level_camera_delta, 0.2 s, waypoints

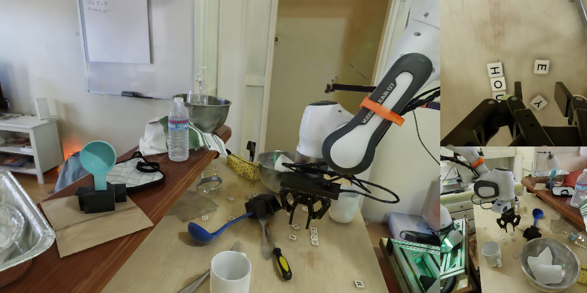R 247 466 675, -3 100 1, -92 -3 40, 42. Camera 514, 1 34 94, 100 -4 0

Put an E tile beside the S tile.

R485533491499504497500
